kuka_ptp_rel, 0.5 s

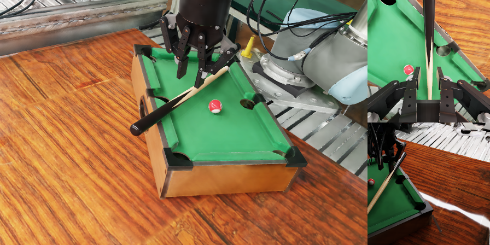R joints -16 -99 109 -93 -93 -26, 386 -15 127, -13 -2 -99, 21 -98 0, 33. Camera 827 298 441, -66 -45 -61, -68 70 21

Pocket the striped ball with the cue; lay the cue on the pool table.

PTP_REL {A1 0.12, A2 0.00, A3 0.51, A4 -0.20, A5 -0.35, A6 -0.12}
GRIP(33.3)
